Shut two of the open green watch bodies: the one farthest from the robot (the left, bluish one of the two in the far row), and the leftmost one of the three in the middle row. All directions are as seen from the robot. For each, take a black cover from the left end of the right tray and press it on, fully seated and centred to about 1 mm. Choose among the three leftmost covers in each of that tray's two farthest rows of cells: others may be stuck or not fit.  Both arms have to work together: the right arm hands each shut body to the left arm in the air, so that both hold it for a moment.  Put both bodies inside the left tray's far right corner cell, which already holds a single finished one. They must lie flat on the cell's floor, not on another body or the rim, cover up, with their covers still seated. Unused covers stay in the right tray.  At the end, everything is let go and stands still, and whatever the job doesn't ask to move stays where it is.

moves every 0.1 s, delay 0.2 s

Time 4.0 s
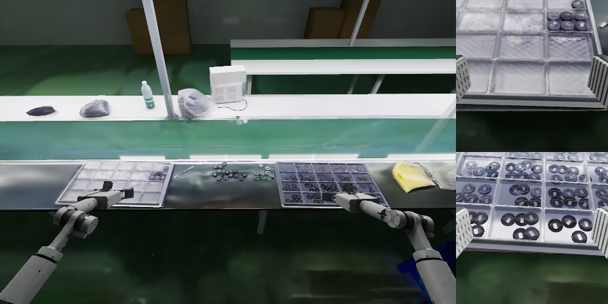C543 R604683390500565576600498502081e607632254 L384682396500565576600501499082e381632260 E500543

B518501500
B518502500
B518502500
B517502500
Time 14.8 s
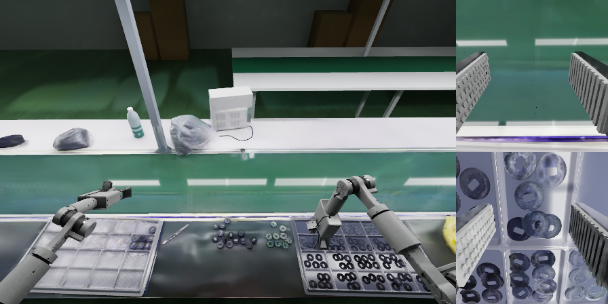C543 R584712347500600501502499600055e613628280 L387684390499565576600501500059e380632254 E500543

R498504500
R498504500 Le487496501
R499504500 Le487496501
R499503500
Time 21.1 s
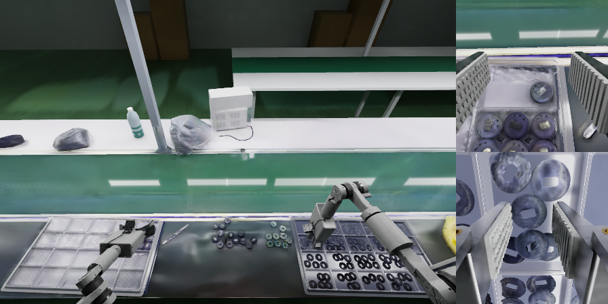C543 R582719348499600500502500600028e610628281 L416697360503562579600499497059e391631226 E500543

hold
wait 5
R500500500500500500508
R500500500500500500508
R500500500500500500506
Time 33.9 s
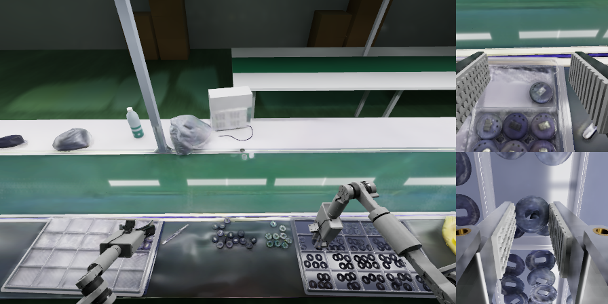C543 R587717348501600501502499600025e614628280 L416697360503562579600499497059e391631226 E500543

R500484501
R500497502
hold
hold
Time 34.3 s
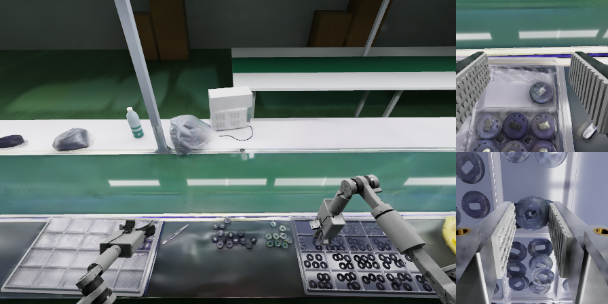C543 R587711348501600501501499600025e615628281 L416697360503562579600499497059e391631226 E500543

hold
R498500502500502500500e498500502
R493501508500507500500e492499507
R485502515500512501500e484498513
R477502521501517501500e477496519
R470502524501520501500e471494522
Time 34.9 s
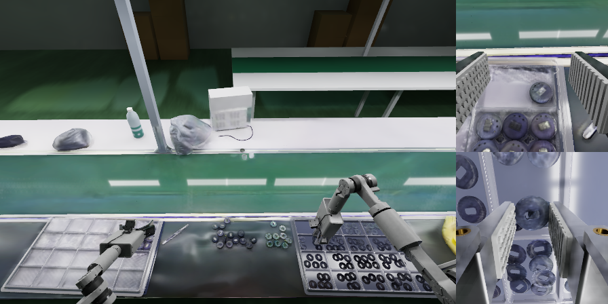C543 R584712351501600500512500599025e611627284 L416697360503562579600499497059e391631226 E500543

R464501524500521501500e466491525
R460499523500522501500e464488526
R458498520500521500500e464486524
R458497517499519500500e464485522
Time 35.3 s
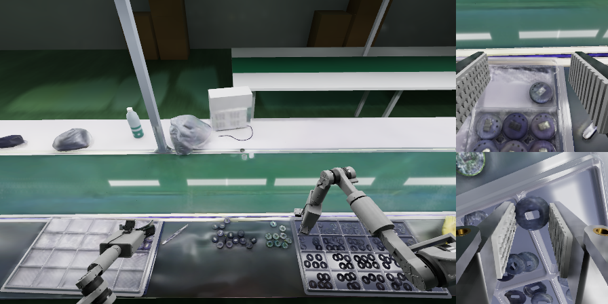C543 R573713360500600501541499591025e601624292 L416697360503562579600499497059e391631226 E500543

R461496513499517501508e467485519
R466495509500514500500e474487514
R500500500500500500500
R500500500500500500508
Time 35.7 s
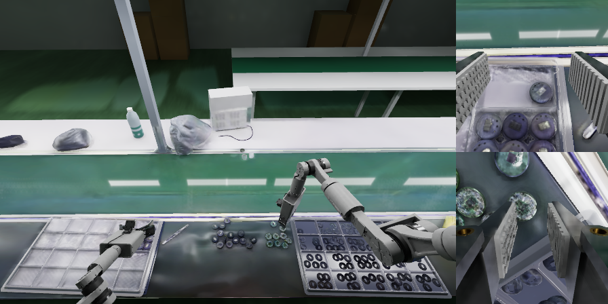C543 R555712367501600500568500573022e587618300 L416697360503562579600499497059e391631226 E500543

R497501501500505499500
R493499500
hold
hold
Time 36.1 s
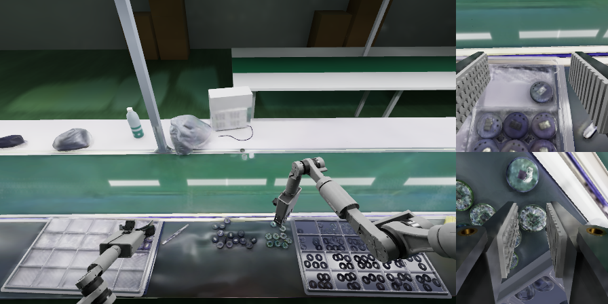C543 R554712367500600500568500574021e585617301 L416697359503562579600499497059e391631226 E500543

hold
R502500500500499500500e501501500
R507500499500494500500e506502498
R514500499500489500500e511504496
R520501497500485500500e516506494
R523500496500481500500e520507492
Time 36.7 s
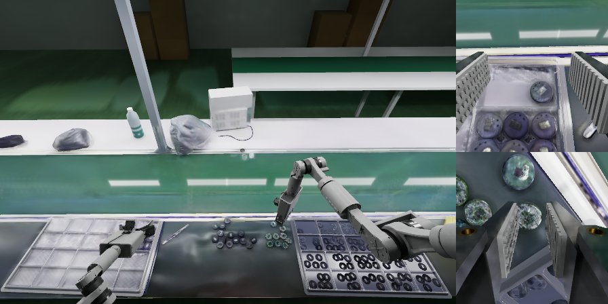C543 R557712367500600500560500580021e588618300 L416697359503562579600499497059e391631226 E500543

R526500494500479500500e522508491
R527500493500478500500e523508489
R526500492501478499500e523507489
R523499492501480499500e521506489
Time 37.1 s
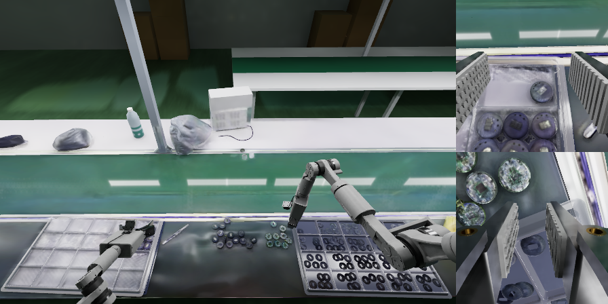C543 R568711364500600500531500595021e596621297 L416697359503562579600499497059e391631226 E500543

R520499492500482500500e517504491
R515499493500486500500e514503493
R509500496500493500500e508501497
R504500499e502500500
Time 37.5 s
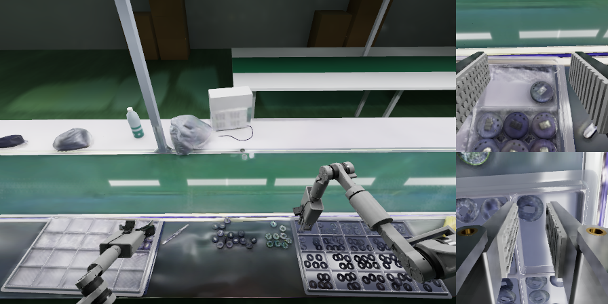C543 R576711361500600501504499600021e603623293 L416697359503562579600499497059e391631226 E500543

hold
hold
hold
hold
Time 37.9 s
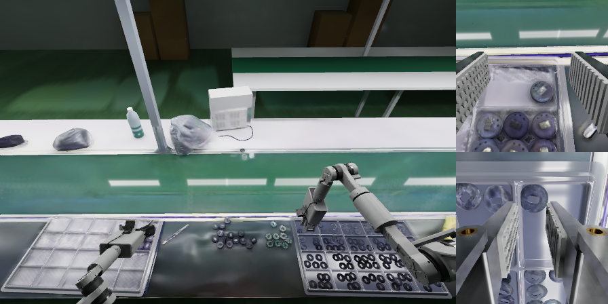C543 R576711360500600501502499600021e605624292 L416697359503562579600499497059e391631226 E500543

R500502500500499500514
R499504500500499500510
R499504500500500500507
R498504500
R499504500
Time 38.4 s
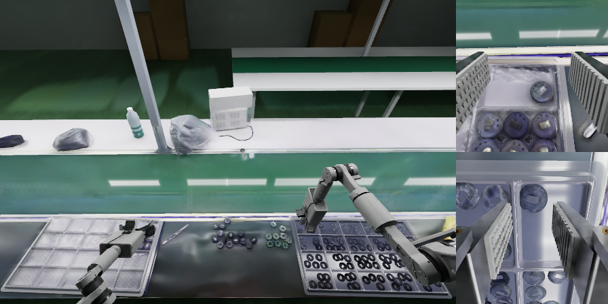C543 R577712361500600501501499600030e605624292 L416697359503562579600499497059e391631226 E500543

R499504500
R499504500
R499504500
R499502501
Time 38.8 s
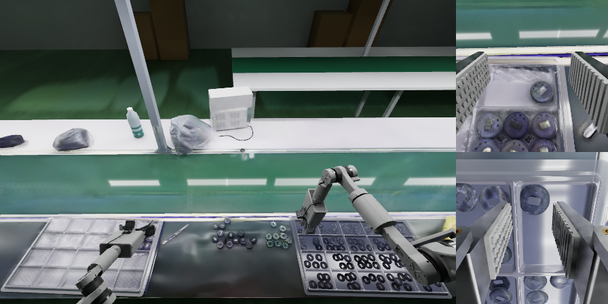C543 R577714360500600501502499600031e604624292 L416697359503562579600499497059e391631226 E500543

hold
hold
hold
hold
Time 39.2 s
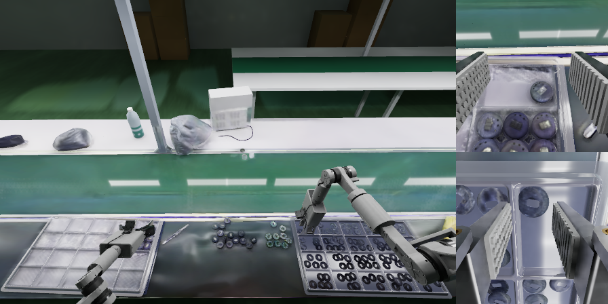C543 R576714361500600501502499600031e604623293 L416697359503562579600499497059e391631226 E500543

R498501500500500500476
R497502501500500500476
R496502502500500500485
R496502502500500500505
R497502501500500500507
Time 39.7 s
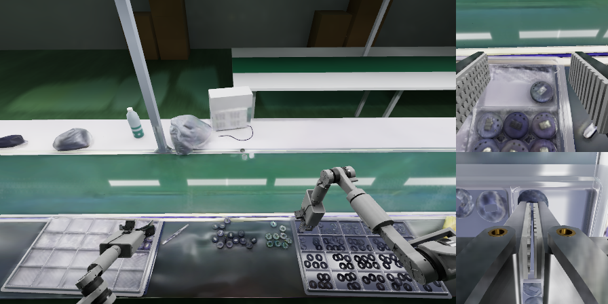C543 R575715361500600501502499600000e603623293 L416697359503562579600499497059e391631226 E500543

R499503500500500500505
R500503500
R500504500499500500505
R500503500499500500505
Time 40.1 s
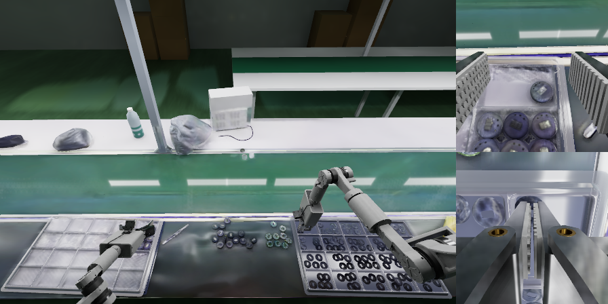C543 R575716361500600501502499600002e602623294 L416697359503562579600499497059e391631226 E500543

R500503500
R500504500
R499504500
R499503500
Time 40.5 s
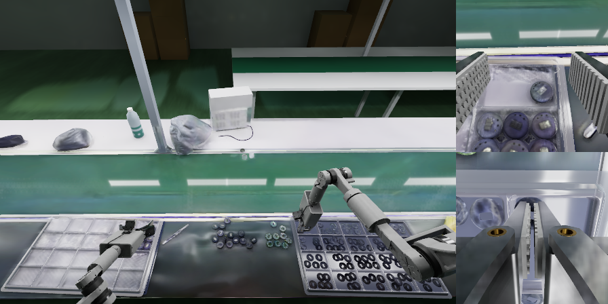C543 R575718361500600500501500600002e602623294 L416697359503562579600499497059e391631226 E500543

hold
hold
hold
hold
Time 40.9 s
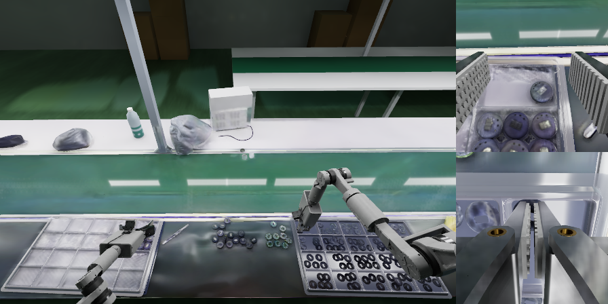C543 R574718362500600500502500600002e601622295 L416697359503562579600499497059e391631226 E500543

hold
R500501500
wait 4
R503500503
R506500505
R508500507
R508500507
R508500507
R507500506
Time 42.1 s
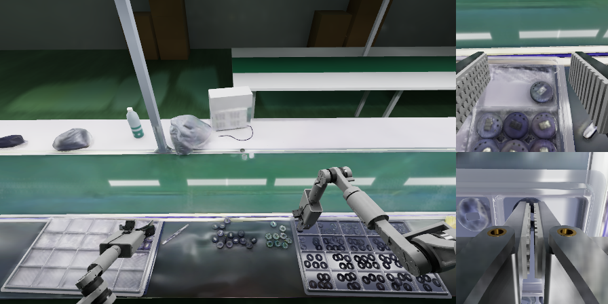C543 R576718365499600500501500600002e601621297 L416697359503562579600499497059e391631226 E500543

R505500504
R502500501
hold
R500496500
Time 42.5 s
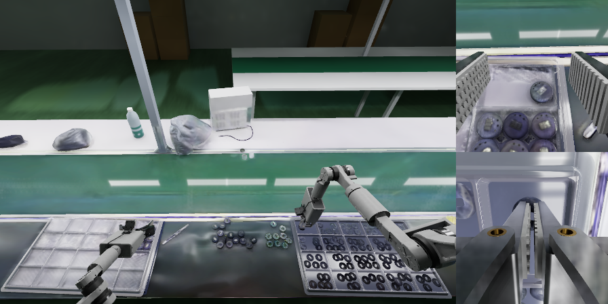C543 R578718366499600500501500600002e602620298 L416697359503562579600499497059e391631226 E500543

R500492500
R503489497501500500531
R505488493501501500531
R503495496500501499521
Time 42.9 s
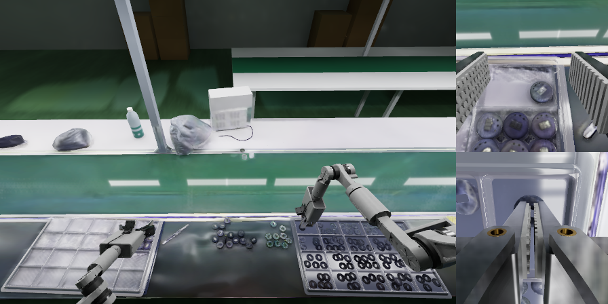C543 R579715365500600501501499600012e603621297 L415697359503562579600499497059e391631226 E500543

R500502500
R498504500
R497503501
R498503500
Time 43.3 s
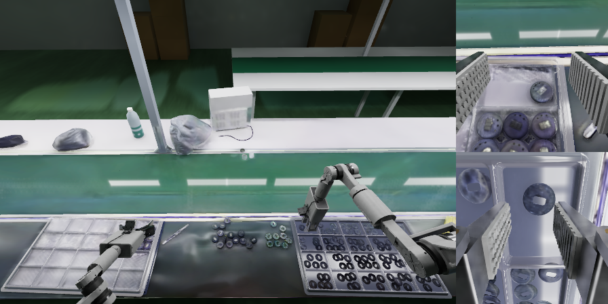C543 R580715364501600500502500600032e604622296 L416697359503562579600499497059e391631226 E500543

hold
hold
hold
hold
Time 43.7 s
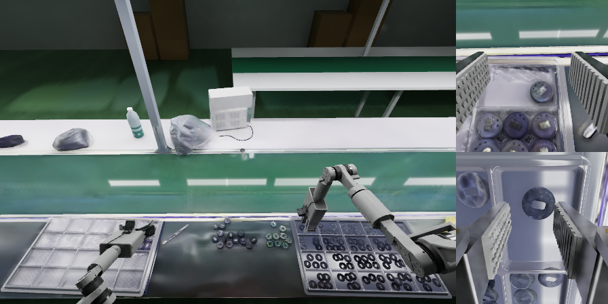C543 R579715364501600500502500600032e604622296 L416697359503562579600499497059e391631226 E500543

R499499503
R498499504
R497499504
R499500503
R499502501
R500503500
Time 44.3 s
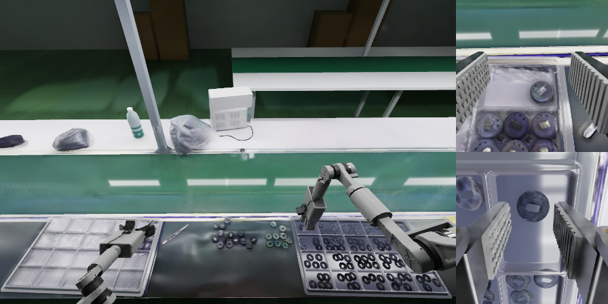C543 R579715365501600500502500600032e603621297 L416697359503562579600499497059e391631226 E500543

R500504500
R500503500
R500502500
R500502500
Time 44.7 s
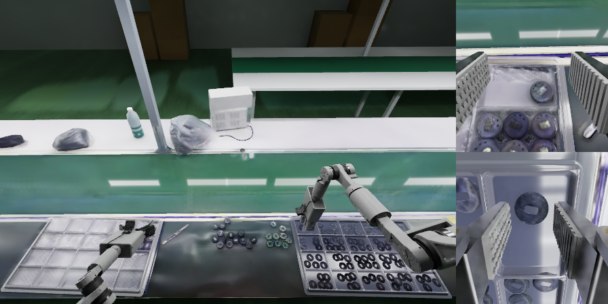C543 R579716365501600500502500600032e603621297 L416697359503562579600499497059e391631226 E500543

R500503500
R500504500
R499504499
R499504500
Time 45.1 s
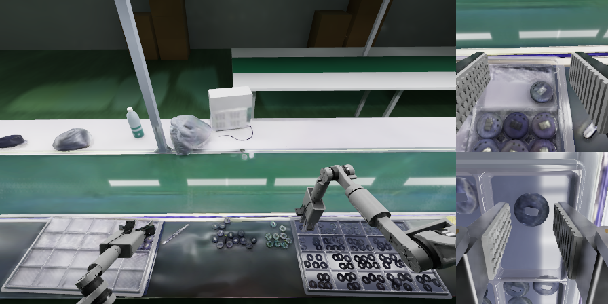C543 R579718365501600500502500600032e602621298 L416697359503562579600499497059e391631226 E500543

R500504500
hold
hold
hold
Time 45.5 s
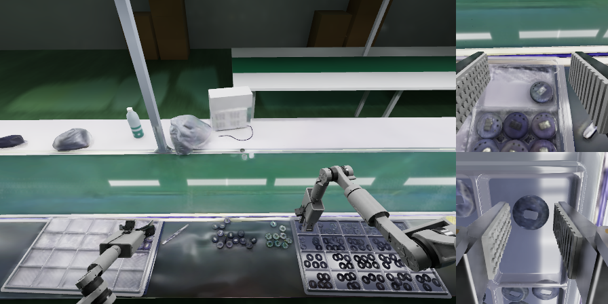C543 R578719366501600501502499600032e602620298 L416697360503562579600499497059e391631226 E500543

hold
R500500500500500500493
R500500501500500501493
R500500500500500500495
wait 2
